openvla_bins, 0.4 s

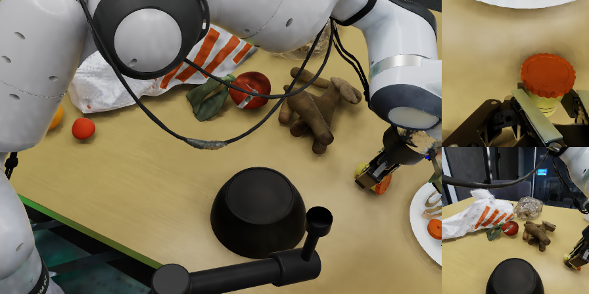R 269 49 1074, -27 44 86, -65 58 -50, 39. Camera 863, 0 -66 -75

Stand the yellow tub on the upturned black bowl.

124 101 94 127 128 128 1
